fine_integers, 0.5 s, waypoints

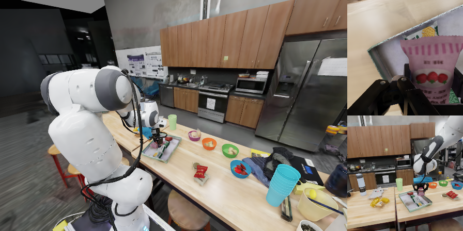R 391 158 120, 2 -2 -100, 33 94 -1, 50. Camera -127 -335 701, 75 49 -44, 52 -85 -5
39089,15767,12040,5206,30783,-282,4968

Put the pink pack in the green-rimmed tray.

40492,23987,8535,-720,31437,5,985
